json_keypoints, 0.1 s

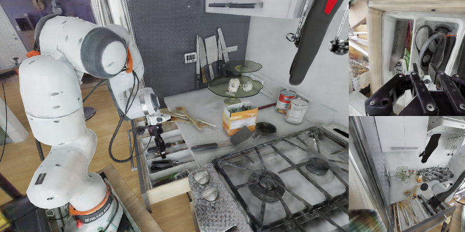R 341 56 -61, -18 -48 -86, 26 82 -51, 25. Camera 44 -478 590, 49 66 -57, 75 -65 -10
{"arm": {"points": [363.0, 113.7, 42.4, 335.3, 37.8, -49.3, 347.1, 74.7, -72.3]}}

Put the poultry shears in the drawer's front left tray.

{"arm": {"points": [352.8, 96.2, 6.3, 322.6, 22.7, -86.4, 335.1, 59.5, -108.8]}}
